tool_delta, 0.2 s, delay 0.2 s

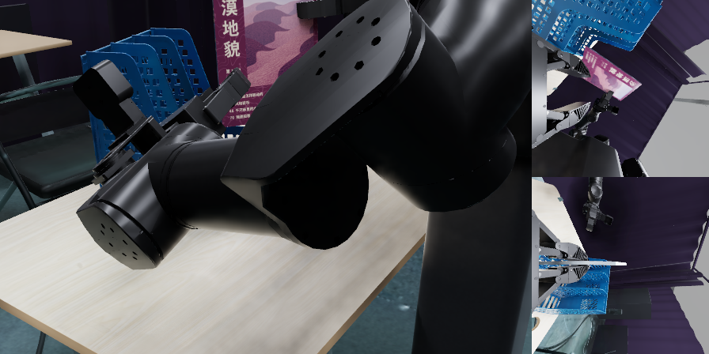R 63 130 1024, -92 6 -39, -38 12 92, 5. L -54 199 765, 35 -23 91, 69 -59 -42, 50. Camera 454, 0 39 92, 100 0 0

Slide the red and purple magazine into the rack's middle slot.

R500498489484504487495 L500500500500500500501
